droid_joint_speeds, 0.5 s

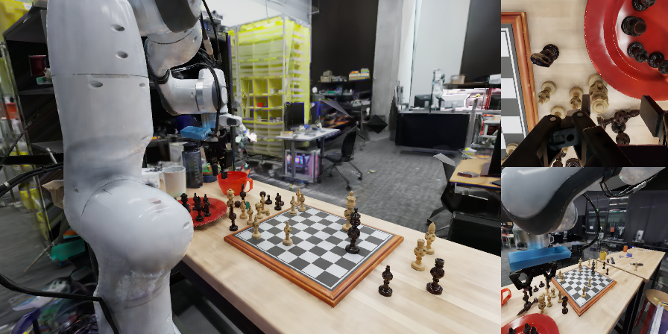R joints 7 0 33 -123 -2 124 43, 414 345 164, 1 -2 -100, 2 100 -2, 49. Camera -100 -405 431, 64 73 -26, 75 -66 -3

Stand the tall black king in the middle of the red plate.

[-0.18, -0.19, -0.40, -0.20, 0.07, 0.03, -0.63, 0.41]
